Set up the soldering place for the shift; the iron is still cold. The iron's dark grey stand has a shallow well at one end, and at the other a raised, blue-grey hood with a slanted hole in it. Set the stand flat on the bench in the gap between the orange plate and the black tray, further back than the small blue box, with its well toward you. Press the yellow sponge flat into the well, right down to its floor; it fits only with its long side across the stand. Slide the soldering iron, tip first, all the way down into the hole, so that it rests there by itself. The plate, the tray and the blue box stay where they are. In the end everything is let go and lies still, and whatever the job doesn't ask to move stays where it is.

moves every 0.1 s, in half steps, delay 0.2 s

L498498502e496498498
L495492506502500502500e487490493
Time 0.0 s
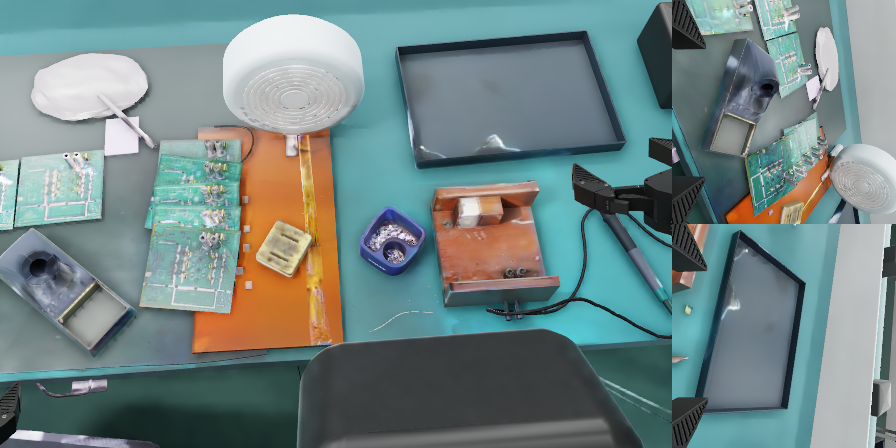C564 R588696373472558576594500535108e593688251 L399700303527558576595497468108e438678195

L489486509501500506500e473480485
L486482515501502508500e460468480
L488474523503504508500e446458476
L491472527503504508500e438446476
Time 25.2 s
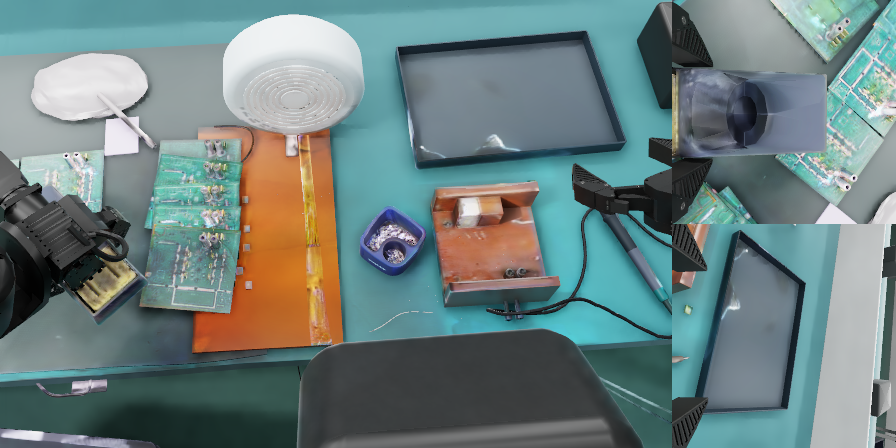C564 R588696373472558576594500535108e593688251 L420711343481596521573500568084e384620261

L646480563500544500490e561466613
L661480553500546502490e573464612
L673482540500546500490e587466608
L679488520500546500490e597468596
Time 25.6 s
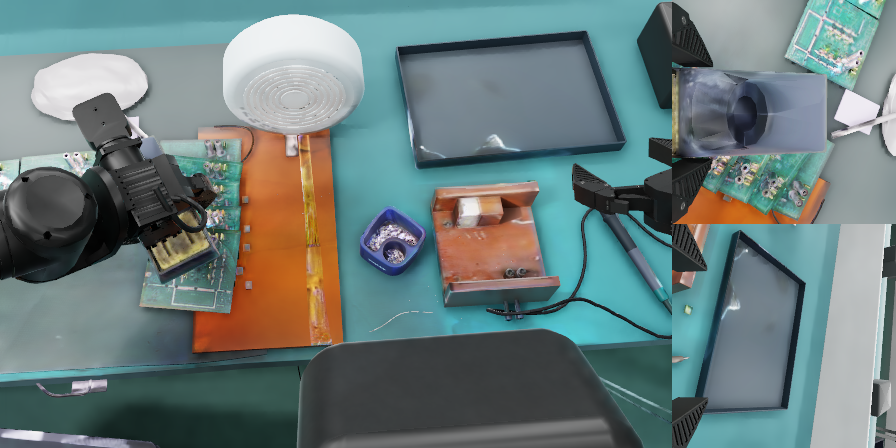C564 R588696373472558576594500535108e593688251 L450707356488596526591500542084e396613284

L675490504498544500490e602470585
L670492489496542498490e603472571
L653494478498536500490e599478556
L632498469498532500490e590482543
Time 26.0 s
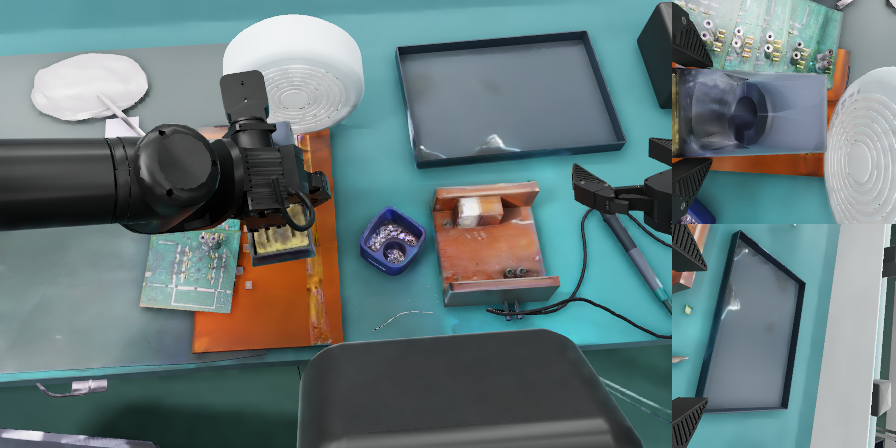C564 R588696373472558576594500535108e593688251 L488705356498596527599500510084e415607301

L610500467496526500490e575488530
L577500476496518500490e558492520
L546500487498510500490e533496509
L515502495e512498503
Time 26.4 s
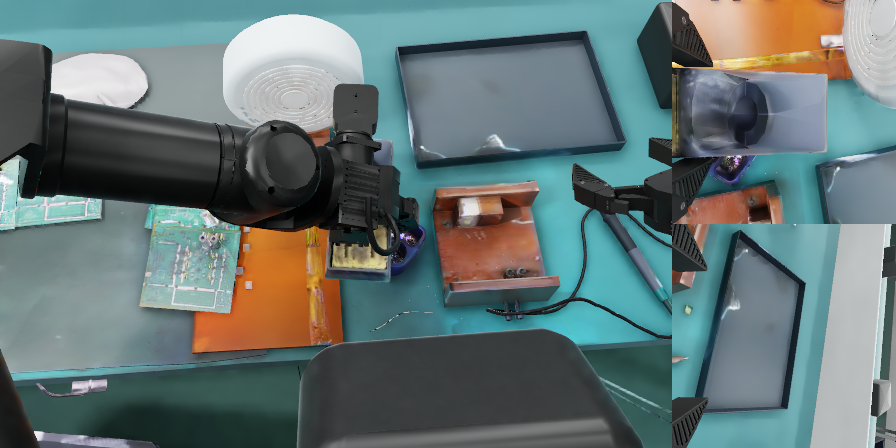C564 R588696373472558576594500535108e593688251 L511704349503597525600499491084e430604309

hold
hold
hold
hold
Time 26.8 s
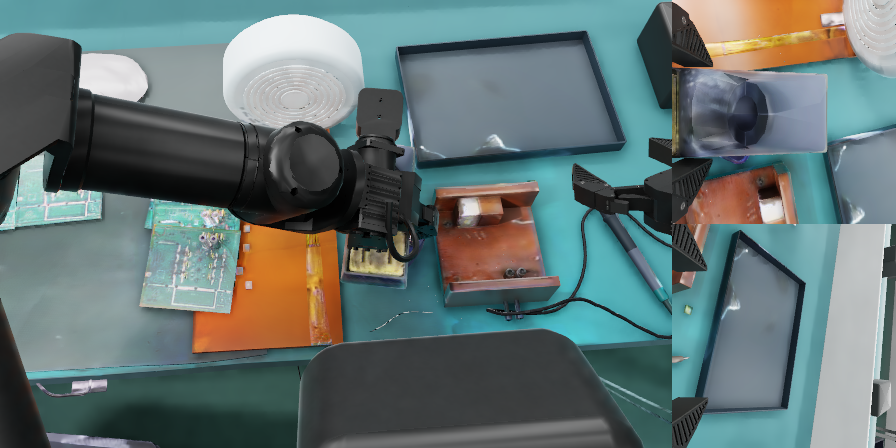C564 R588696373472558576594500535108e593688251 L513704349503597524599500489084e434605310

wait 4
L503500506e500504500
L511500527502500498490e508514505
L525502551506500497490e519526510
L535502572506500497490e531538515
L538506580504498498490e539548516
L531510590506496499490e543554514
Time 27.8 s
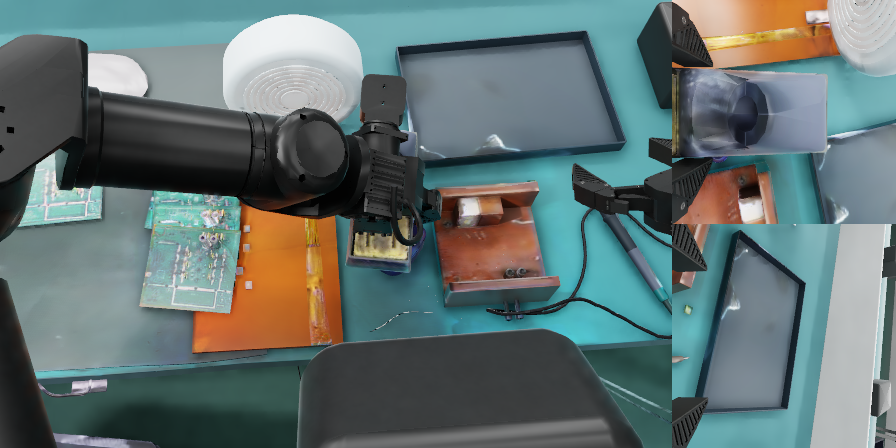C564 R588696373472558576594500535108e593688251 L517705358504596527599499489084e437609312

L523518585504494498490e543558510
L512524576500492500490e543558508
L506528561498490500490e542554504
L497528548498490500490e534546501
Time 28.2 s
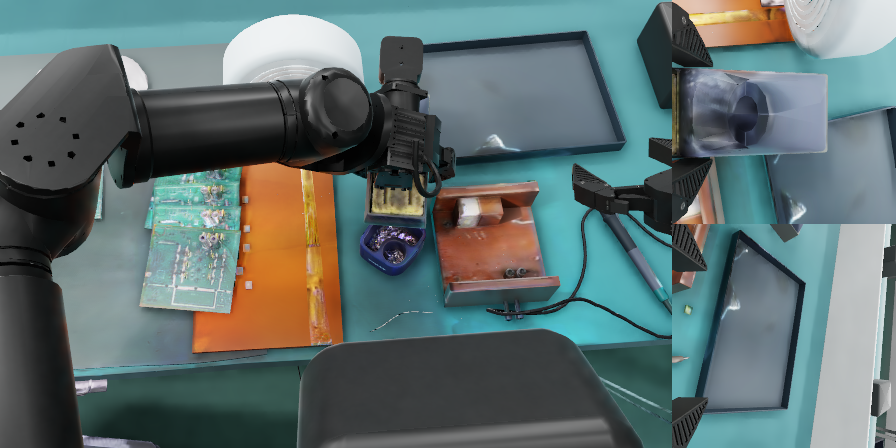C564 R588696373472558576594500535108e593688251 L521708375503595530600500492084e445619314

L495526532498492502490e526536499
L496518516e518522500
L502508504e508508499
hold
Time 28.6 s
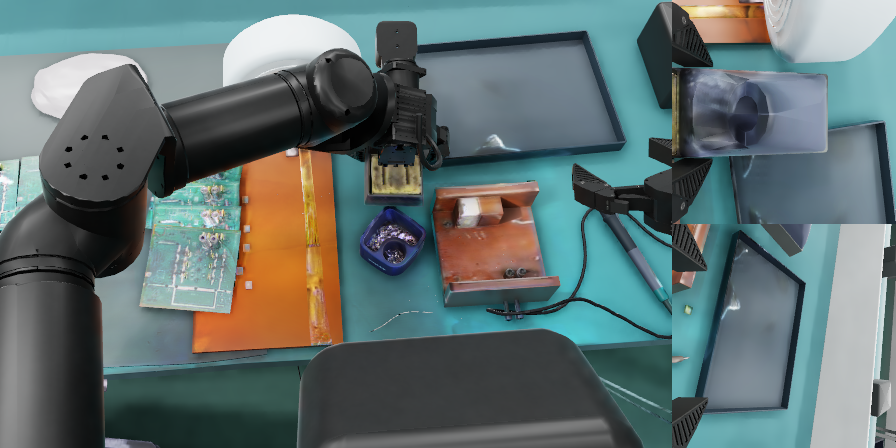C564 R588696373472558576594500535108e593688251 L520713383500596529600500498084e451626314

L504498498
L504498498
L504498498
L504498498
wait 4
L500502504
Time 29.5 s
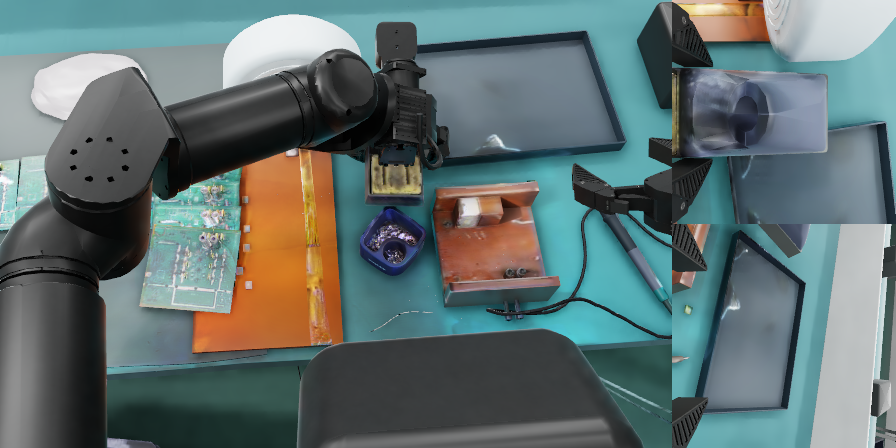C564 R588696373472558576594500535108e593688251 L520713383500596529600500498084e452627314

L499504508
L495508514498498500490
L492512517
L492512515
L491514513
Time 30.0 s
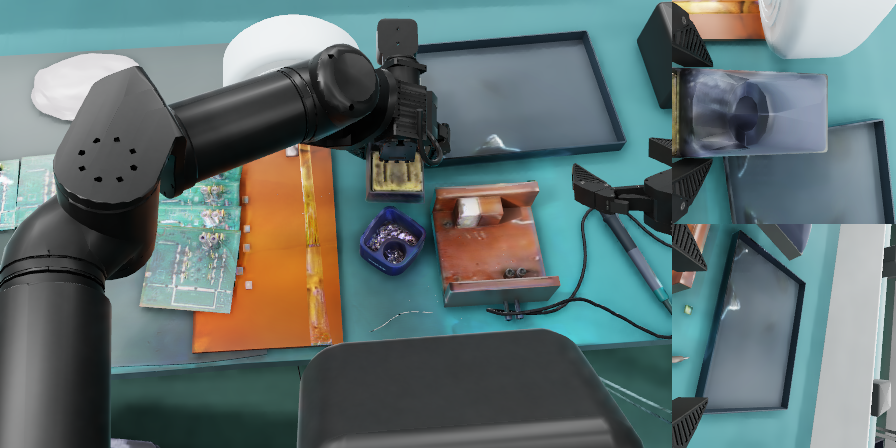C564 R588696373472558576594500535108e593688251 L520714385501596528600500498084e454628314

L489516513498496500490e508522497
L489516511e508522497
L491518505498494500490
L492518501
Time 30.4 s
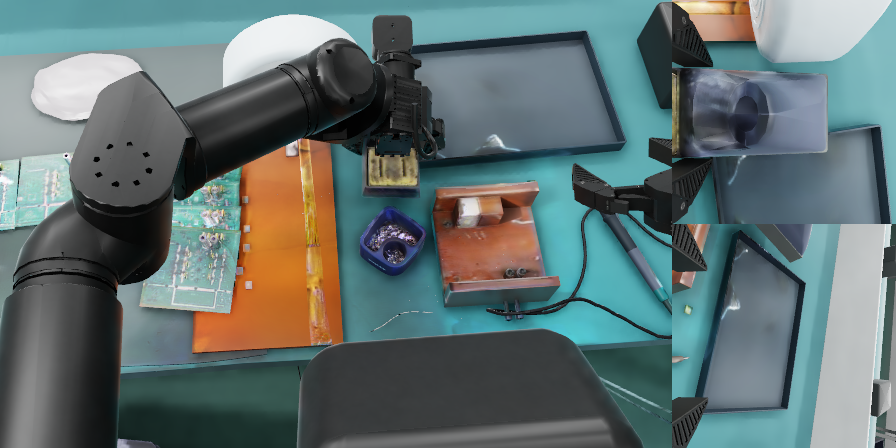C564 R588696373472558576594500535108e593688251 L519716387500596528600500499084e456630314

L490518501
L486520501500496500490
L482522502500494500490
L484522498
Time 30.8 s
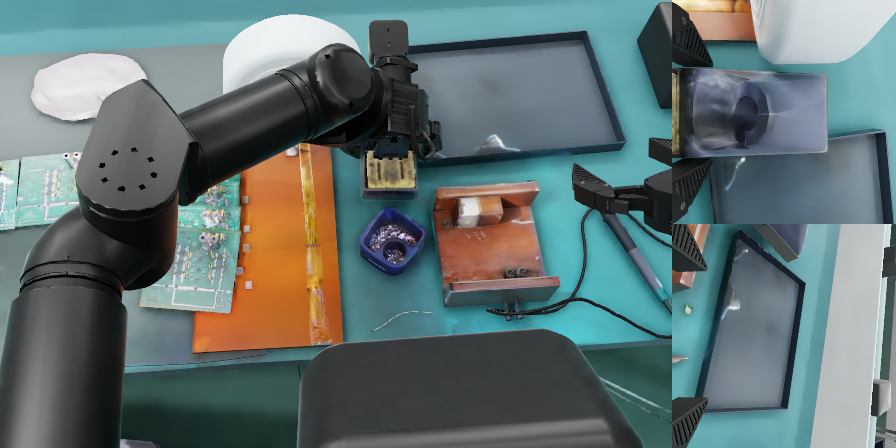C564 R588696373472558576594500535108e593688251 L518719388500596528600500501084e456632314

L488520497500496500490
L488518499e492522495
L488518499500496502490e494522495
L494514495
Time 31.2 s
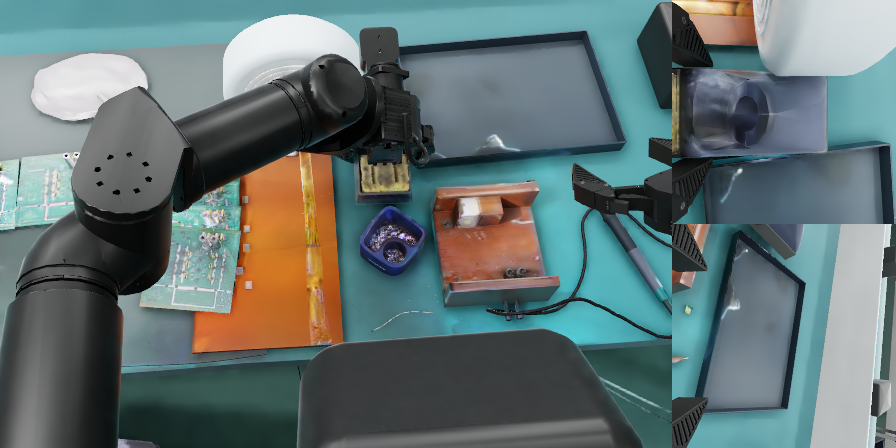C564 R588696373472558576594500535108e593688251 L515722388499596529600500503084e454634313

L496512500
L496512500
L496514500
L496514500
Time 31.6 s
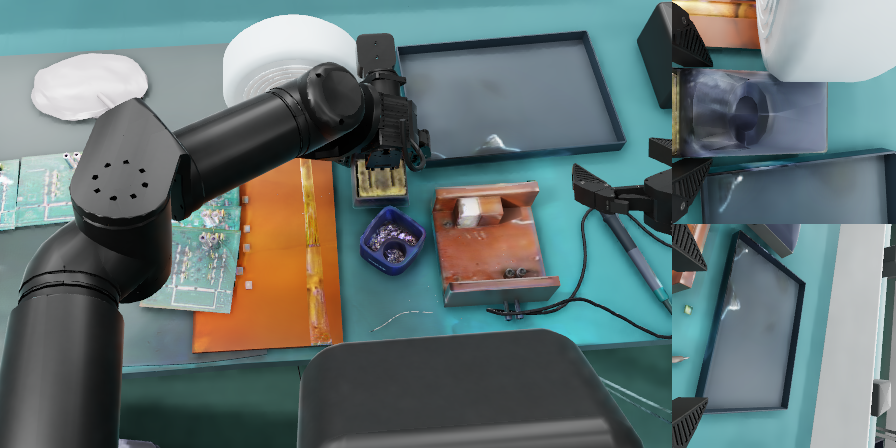C564 R588696373472558576594500535108e593688251 L515724387499596528600500504084e454636313

L496512500498498500490
L496512500
L496512500
L496514498
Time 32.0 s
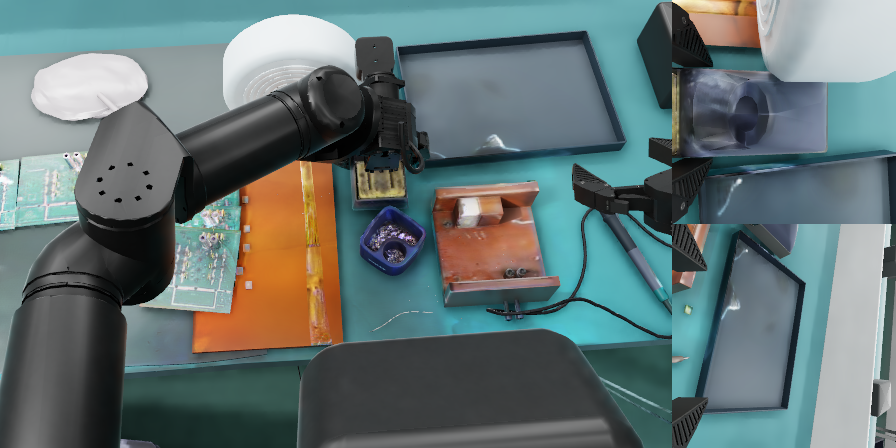C564 R588696373472558576594500535108e593688251 L515726388499596528600500505084e455637313

L496512498e498514496
L496512500
L498510498
L496510500
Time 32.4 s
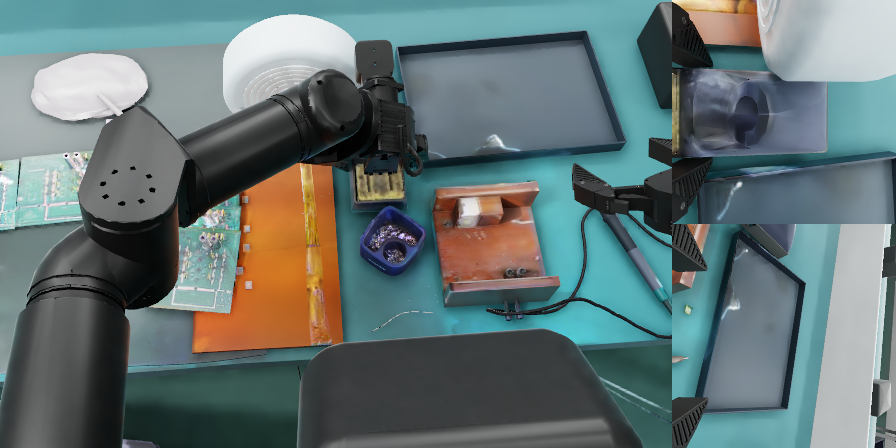C564 R588696373472558576594500535108e593688251 L515728387499596527600500505084e455638312

L498512500
L498510500
L496510498
L496510498
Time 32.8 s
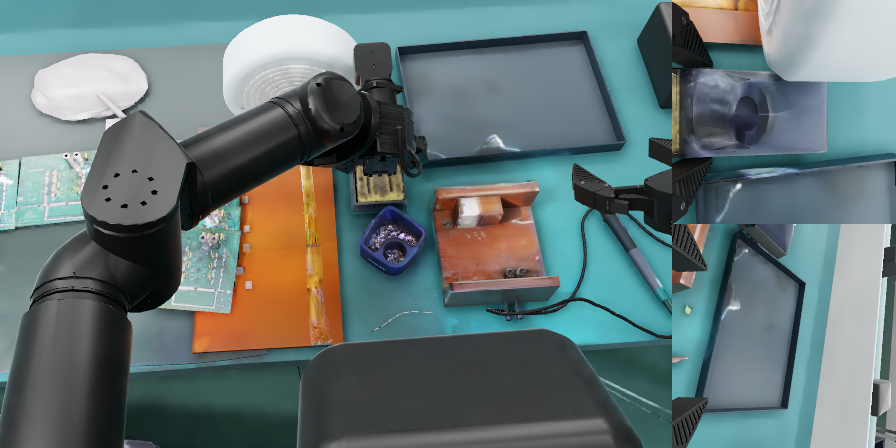C564 R588696373472558576594500535108e593688251 L515729388499596527600500505084e456639312

L496510498
L496510500
L498508500
L496508498
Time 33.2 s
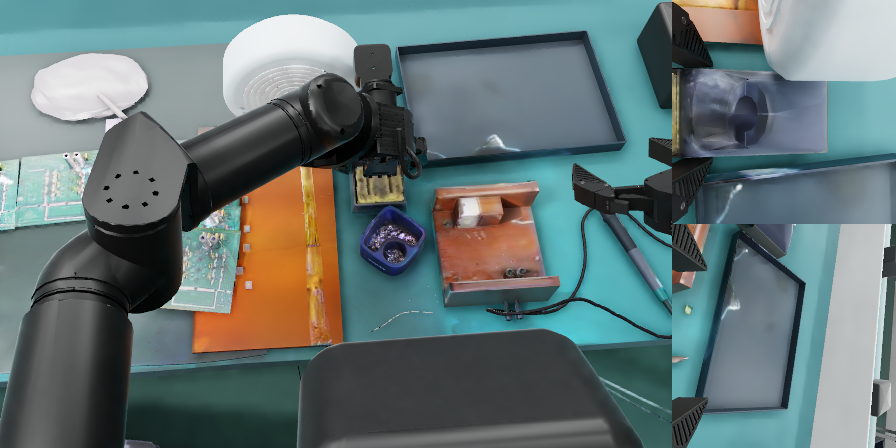C564 R588696373472558576594500535108e593688251 L515729388499596527600500505084e456639312

L496508498
L496506498
L496506498
L496506498
L496506498
L498504498500500500514
L500500500500500500510
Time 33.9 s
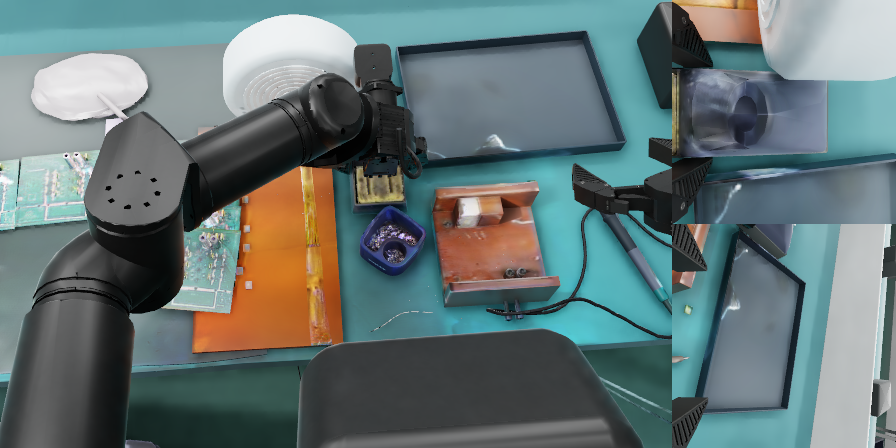C564 R588696373472558576594500535108e593688251 L515729388499596528600500505084e456639312

L500488496500500500509
L501476494
L503448490
L503428488
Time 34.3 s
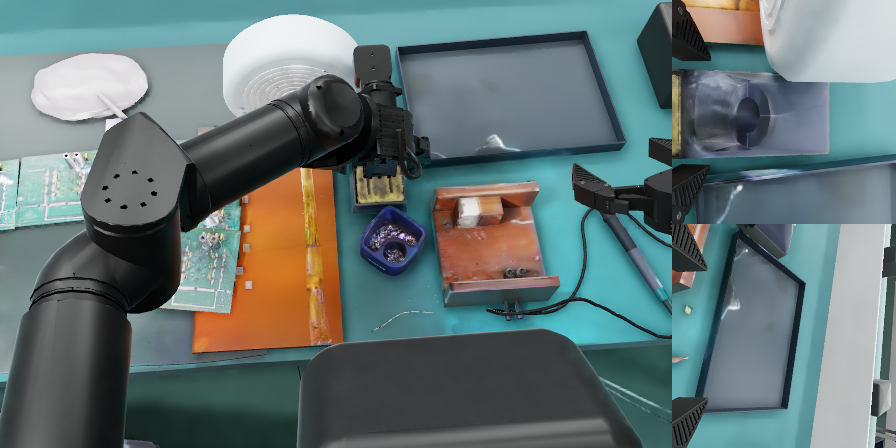C564 R588696373472558576594500535108e593688251 L514728387499596528600500505094e454638312

L507418487
L505418486
L505436490
L505454494
